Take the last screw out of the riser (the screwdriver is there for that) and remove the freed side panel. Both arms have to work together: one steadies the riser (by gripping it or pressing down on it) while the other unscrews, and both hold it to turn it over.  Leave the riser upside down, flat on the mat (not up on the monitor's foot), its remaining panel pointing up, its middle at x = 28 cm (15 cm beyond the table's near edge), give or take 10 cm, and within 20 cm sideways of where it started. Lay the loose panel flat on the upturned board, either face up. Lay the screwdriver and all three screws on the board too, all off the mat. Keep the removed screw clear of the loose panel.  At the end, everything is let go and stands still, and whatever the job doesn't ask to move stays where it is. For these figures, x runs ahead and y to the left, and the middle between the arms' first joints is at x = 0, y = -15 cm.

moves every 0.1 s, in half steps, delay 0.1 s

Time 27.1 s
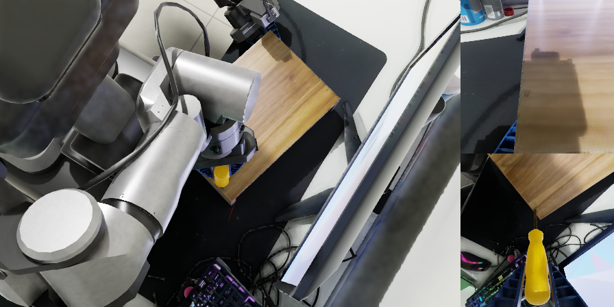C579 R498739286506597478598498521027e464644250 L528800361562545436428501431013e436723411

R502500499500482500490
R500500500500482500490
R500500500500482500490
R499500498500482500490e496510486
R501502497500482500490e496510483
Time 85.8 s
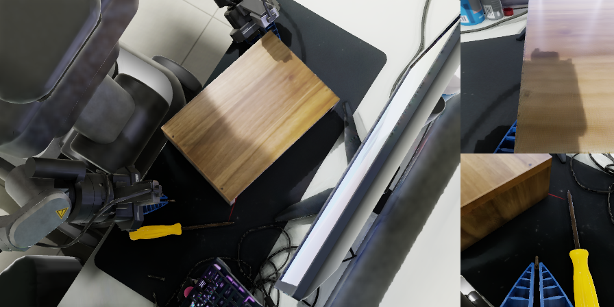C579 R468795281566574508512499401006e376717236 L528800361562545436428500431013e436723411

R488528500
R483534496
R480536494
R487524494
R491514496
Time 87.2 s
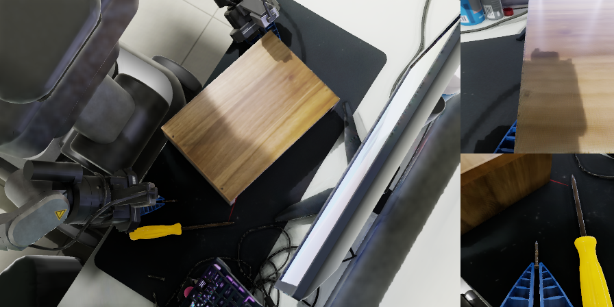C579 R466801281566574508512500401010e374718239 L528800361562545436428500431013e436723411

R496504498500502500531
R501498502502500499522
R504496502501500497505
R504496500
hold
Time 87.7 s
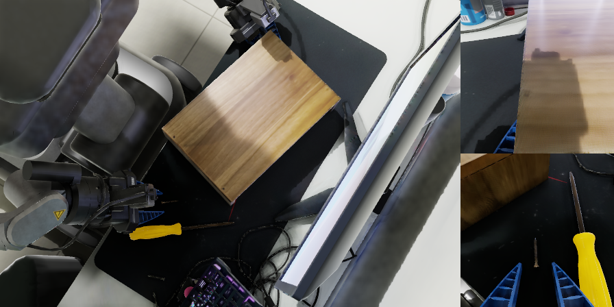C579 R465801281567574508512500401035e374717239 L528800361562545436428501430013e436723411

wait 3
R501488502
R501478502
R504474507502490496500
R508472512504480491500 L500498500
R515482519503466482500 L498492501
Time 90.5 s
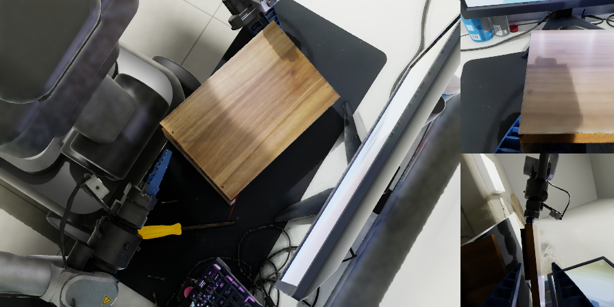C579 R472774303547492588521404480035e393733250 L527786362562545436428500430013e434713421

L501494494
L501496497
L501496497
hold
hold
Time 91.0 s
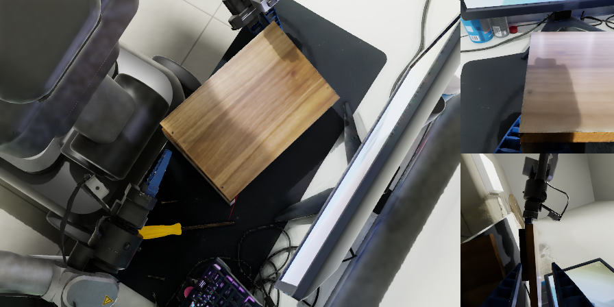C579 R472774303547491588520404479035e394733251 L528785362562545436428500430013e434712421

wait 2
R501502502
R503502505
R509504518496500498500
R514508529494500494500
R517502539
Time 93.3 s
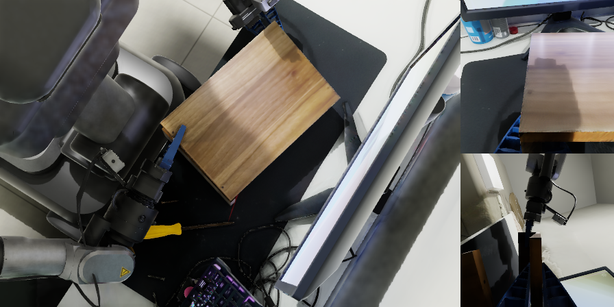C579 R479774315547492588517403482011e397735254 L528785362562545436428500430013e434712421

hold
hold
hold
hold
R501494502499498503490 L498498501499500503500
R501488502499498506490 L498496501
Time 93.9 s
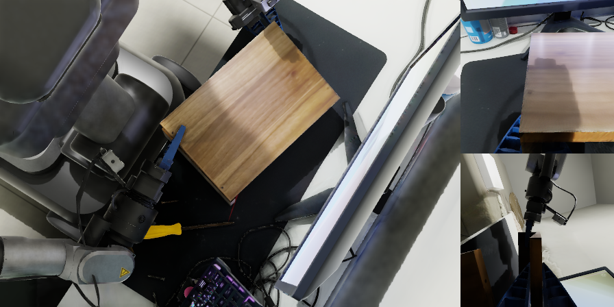C579 R479774315547492588518403482011e396735253 L528785362562545436428499430013e434712421

R500478504500498507490 L499488503495500503500
R500472507502498511490 L499482506494500506500
R505468511506498513490 L502474511496500505500
R507468515509498514490 L505468516497498502500
R513468520512498516490 L508464523
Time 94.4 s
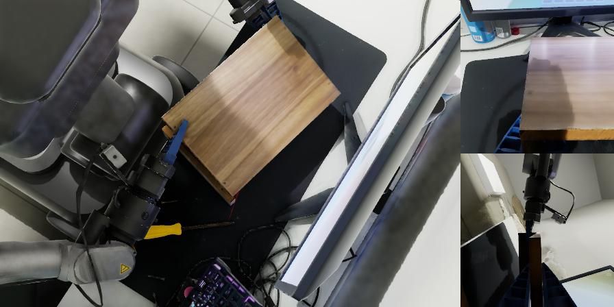C579 R480767317546495589528406480011e394733251 L528781365561545435429494429013e435708425

R516466525515498516490 L512460530498498501500
R518466529515498516490 L514458534498496501500
R518468529518498517490 L514458534
R515472528519500519490 L513458532
R514474529517502520490 L512460530502498499500
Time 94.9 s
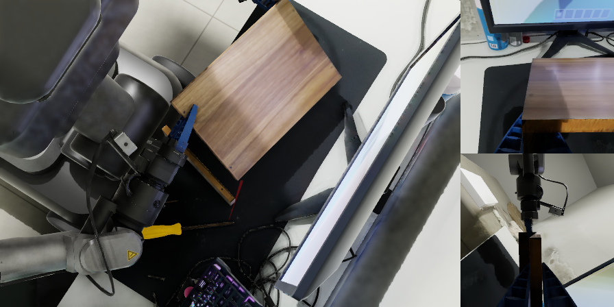C579 R486759324547489588544417466011e395733251 L532770373563545436431493428013e434700429

R512476526517504520490 L509462530
R510480527518504521490 L511462529502496499500
R507482526519504523490 L508464528
R505484527519504523490e486506523 L508466528502496499500
R502488529521502525490e486506526 L503470531e483486496
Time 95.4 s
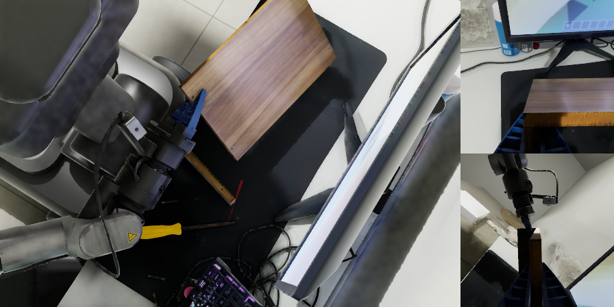C579 R488755330552486584557432453011e394734253 L533762380564546439433495426013e433694431

R501492528522502527490 L499472532502496496500e479490492
R497494525520502528490 L494478532502496496500
R494496525521502529490 L490480533502496499500
R488496519520502528490 L484486524502496499500
R486498511519502530490 L483488518
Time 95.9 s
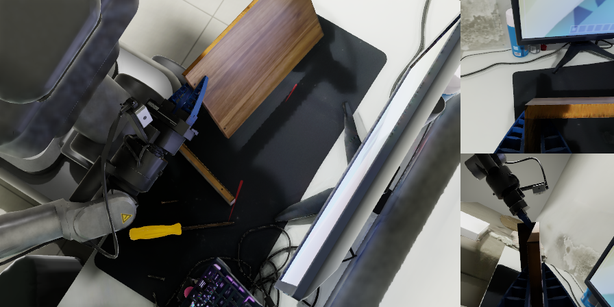C579 R488754335558486580569457443012e391735256 L531757387567545441435498424013e428691429

R482500505519502530490 L479490508500496500500
R478500502520500528490 L477494505
R479506497518500529490 L479498501
R482506495519500530490e477492501 L485500498
R495508489518502531490e487492491 L500500488
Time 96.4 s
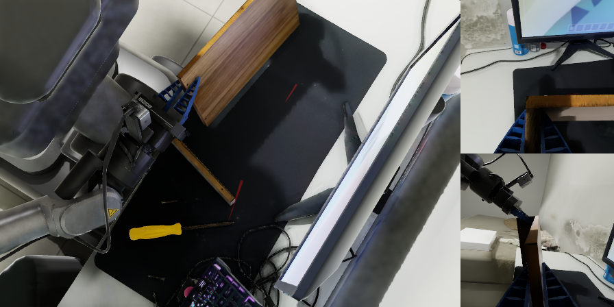C579 R484757335563492578577490437012e388732253 L526755387568545442436498424013e424689427

R508508483516502533490 L513500483e504508500
R521506477514500536490 L529498475e519508512
R531504473510498539490 L539494468
R532502472510496534490 L542496466
R531502473508496531490e548480448 L542498469
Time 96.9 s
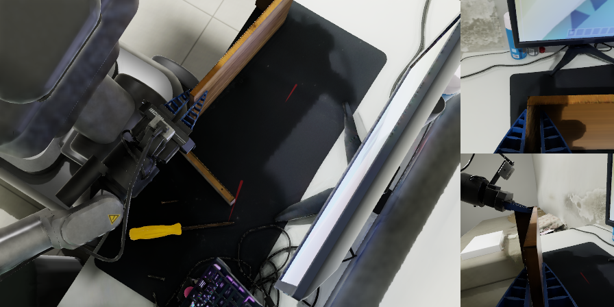C579 R490759328564504577575520437012e391730245 L533755381568545442436497423013e428690429

R521500484506498520490 L529500479
R512496492503498508490 L516502492
L507502500
L504502502
R498496504 L502504503
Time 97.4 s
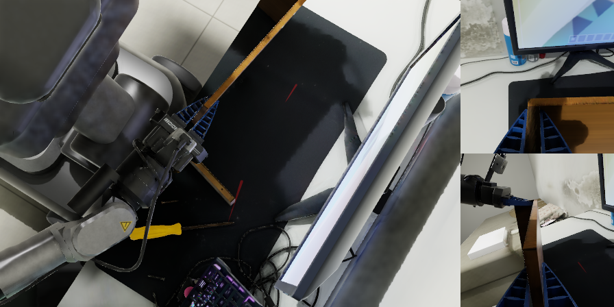C579 R493760326562509578573528438012e397727239 L537754377568545442436497423013e434690433

R498496504 L502504503
R498496504 L500502504
R498496504 L500502504
R499498503 L500502504
R498498501 L500502504
L500502504
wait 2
L501502502500498500514
R500498500501500502490 L503504501
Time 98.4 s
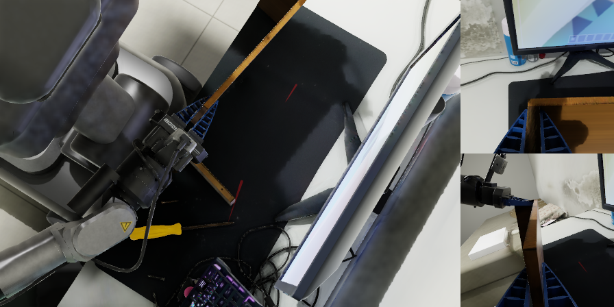C579 R493760326562509578573529438012e398727238 L537755378568545442436498423017e435690433

R510502494504498510490 L510508494500498500496
R519506485506498517490 L518514484500498500490
R531518473507494526490 L531522471502500499493
R537528465508492535490 L539530464
R542534462506490536490 L545532459
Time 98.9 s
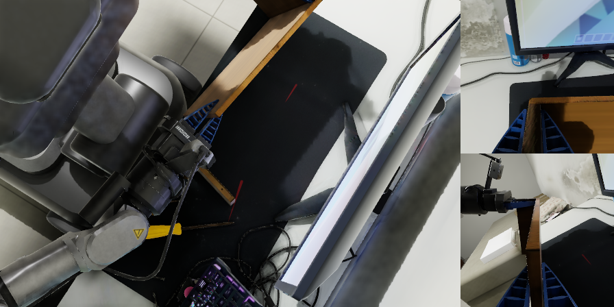C579 R498762322557514581566550444011e407724234 L543759373569545444438498422015e443692435

R540540463506488536490 L547532458
R535542466507488533490 L544530460
R533540470507488529490 L543528463501500497500
R523530481504492517490 L527520476
R514518489500498507490e518502510 L513510487
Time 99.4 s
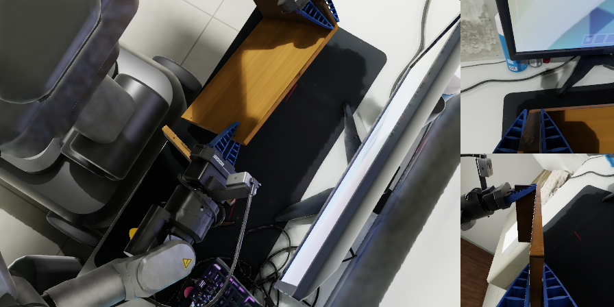C579 R506770315544520588554572456012e424718231 L553767364570545444438499422015e459697436

R507510493 L504506495
R506504494 L501502497
R506504494
R506504494
R504504495
R504504495
R504504495
R505502497
R505502497
R503502498
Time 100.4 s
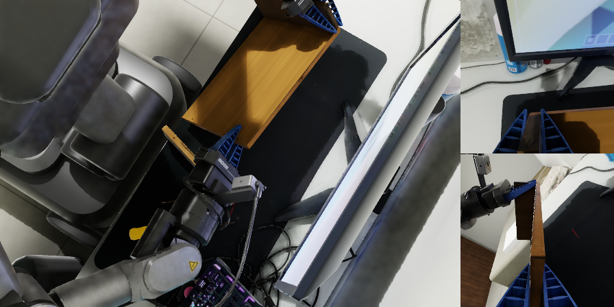C579 R506772314543521587553572456012e426719232 L554767364570545444438499422015e461698436

R503500498
R503500498
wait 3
R502500499500500500539 L500500500500500500495
R502500499500500500539 L500500500500500500495
R497498502501498502530 L500500500502500499495
R493500504501498502510 L502498499499500498505
R495502503 L501496497
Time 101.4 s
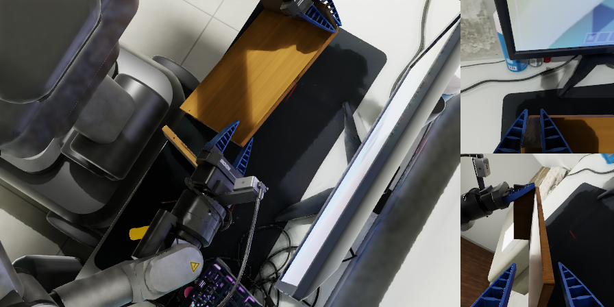C579 R507771314544522587553572455049e426718232 L553768364569545444437499422014e461698436

R496502500
L502498499
L502498499
R498500497
R497498495
R489490479
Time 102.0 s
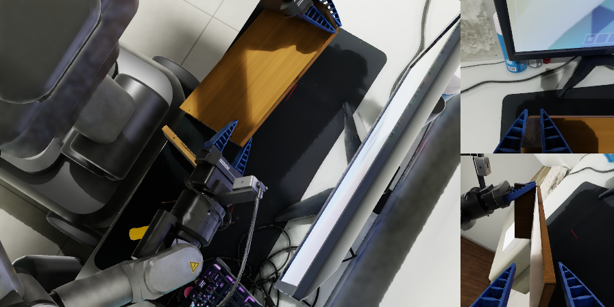C579 R507771313543522587553572456049e425717230 L553767364570545444438499422014e462698436

R481482462
R474486443492504498500 L505504497505502504500
R468492435483508496500 L509510492510502508500
R458516430468516494500 L516524480516504518500
R451534430455524493500 L521536473522504527500
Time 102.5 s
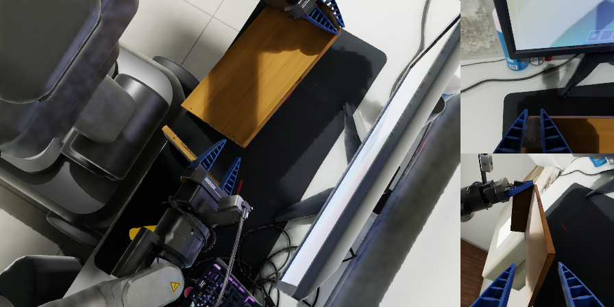C579 R500771299550532580551564443049e415710223 L556770362566553447438499422014e475691435

R439540434454528498500 L525538472526504526500
R437540438456530502500 L528540473525504524500
R433540439459530507500 L529542475519502523500
R428542439463530512500 L533538474517500520500
R425538438460528516500 L529538472513500518500
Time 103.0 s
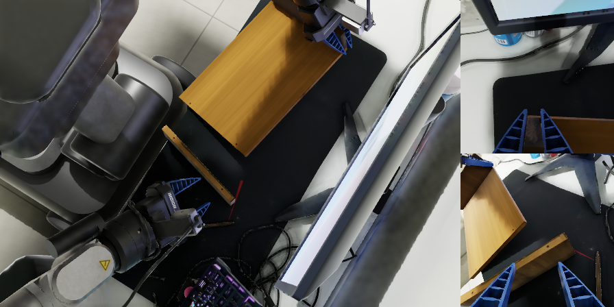C579 R485783281567560544528534410049e402698215 L562782357550577460437501423015e505680425

R421534439458524520500e515466486 L529538472511500514500
R422528441456514521500e517476489 L523536476508500509500
R425524446456508521500 L521534482503500505500
R451512465472504515500 L517530489
R475504490489500509500 L515526493501500502500
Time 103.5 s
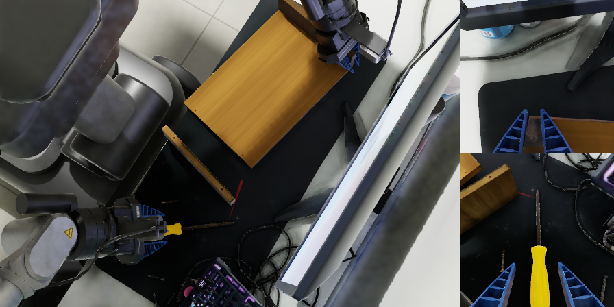C579 R466790266558581509512502401049e402694213 L567792351543583465436501423015e514684416

R497498495e483508504 L510516496
Re477510505 L508508497
L504504500
L504502502
L504502502
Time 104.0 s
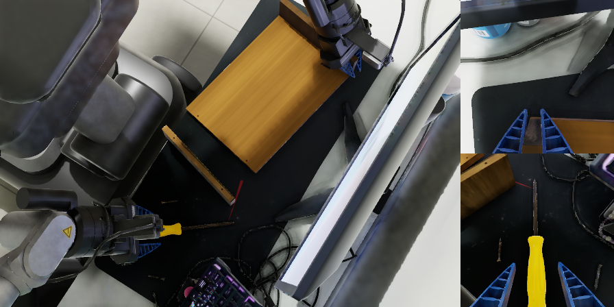C579 R465790265557582507512500401049e400694214 L568794350542584465436500423015e515686414

L504502502
L502500503
L502500503
L502500503
L502500503
L502500503
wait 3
L504504502
L504508502502498499500
L503508501
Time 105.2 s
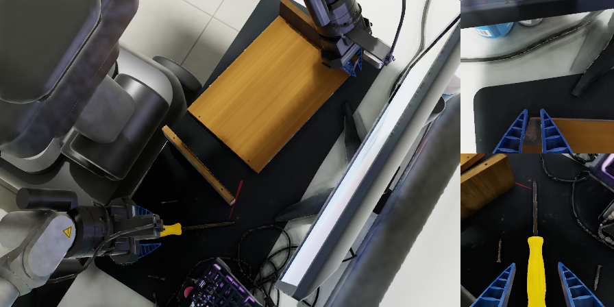C579 R465790265557582507512500401049e400694214 L569795351544583466437502423015e515687414

L495508496
L496508498
L493510497
L493510497
L493510497
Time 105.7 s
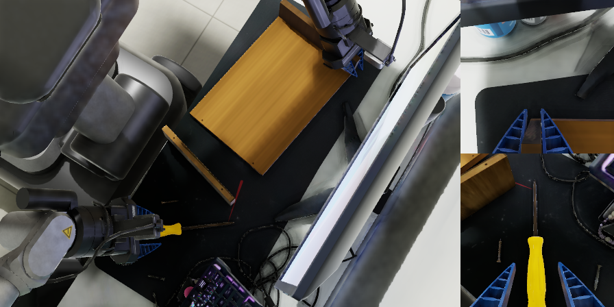C579 R465790265557582507512500401049e400694214 L569796352544583466437502423015e515688413

L493510497
L492510495
L494510494
L492510495
L493510497
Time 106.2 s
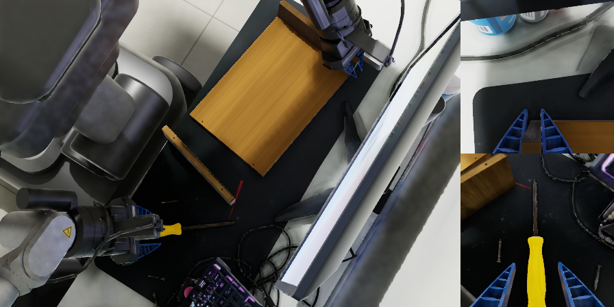C579 R465790265557582507512500401049e400694214 L569797351544583466437502423015e515690413

L493510497
L500500500500500500500
L500500500
hold
hold
L497502499500500500531
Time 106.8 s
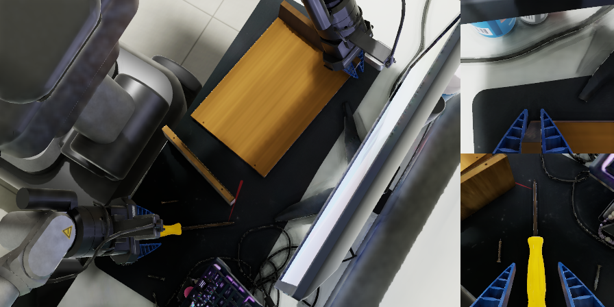C579 R465790265557582507512500401049e400694214 L570797351544583466437502423019e515690413

L497502499500500500531
L496504500501500502519
L494504502
hold
hold
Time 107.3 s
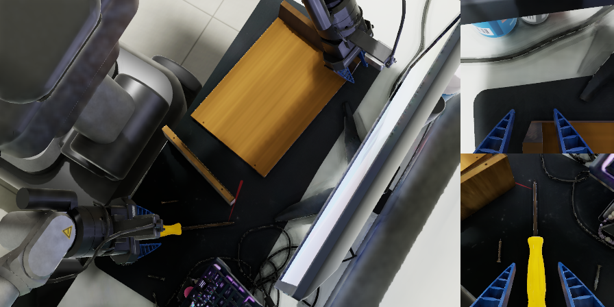C579 R465790265557582507512500401049e400694214 L570797351544583466437502422043e515689413

hold
L497498499
L497496499
L494480506
L489462509
L484448512499504498500
L479442511499506498500
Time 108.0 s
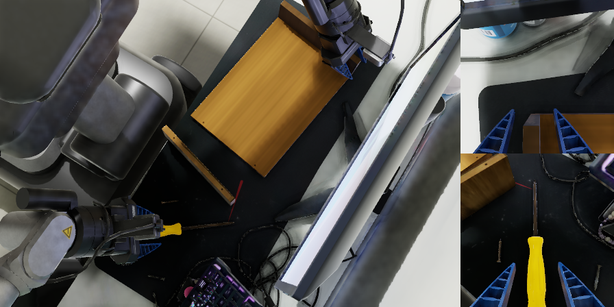C579 R465790265557582507512500401049e400694214 L567790352544583465436502423043e514685416

L476452499501526490500
L476462484502544485500
L469476477503558482500
L469482470504566476500
L465486468503568475500
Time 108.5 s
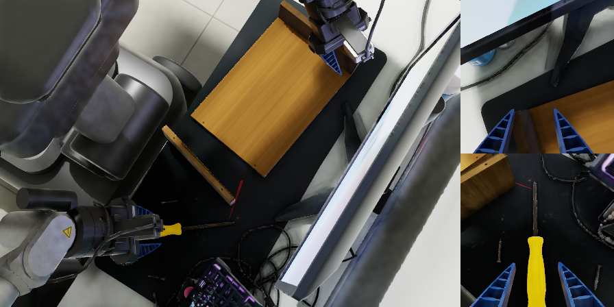C579 R465790265557582507512500401049e400694214 L560781347538577449411515457043e512676420

L463488471503568475500
L461490473503568475500
L460488471502568473500
L459488469502568473500
L456490469500568474500
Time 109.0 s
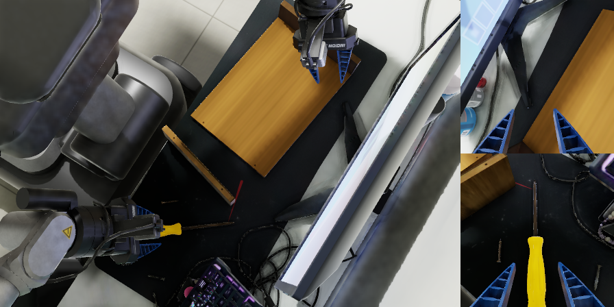C579 R465790265557582507512500401049e400694214 L549778339517572432410539519043e513676419

L452490466498570475500
L448492467499570477500
L446492463500570478500
L443494463500572481500e517520478
L442496461501572483500e520524471
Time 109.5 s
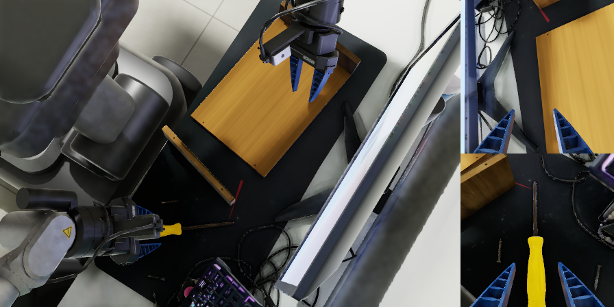C579 R465790265557582507512500401049e400694214 L534776330484571432450554568043e517678414

L442498461501570483500
L437498457505572485500
L434502456509572485500
L430504450514572484500
L426506447518572487500
